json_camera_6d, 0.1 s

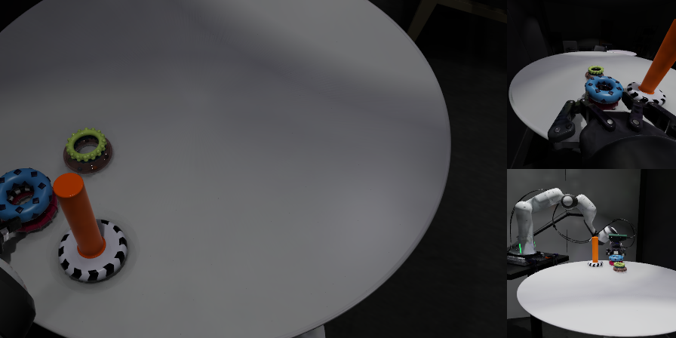R -389 58 1060, 69 -39 61, 71 56 -44, 78. Camera 938, -1 -58 -81
{"arm": {"position": [-0.389, 0.058, 1.060], "rotation": [0.168, -0.731, -0.661, 0.707, 0.557, -0.435], "gripper": 0.078}}

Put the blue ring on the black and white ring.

{"arm": {"position": [-0.388, 0.058, 1.063], "rotation": [0.183, -0.728, -0.661, 0.702, 0.567, -0.431], "gripper": 0.088}}
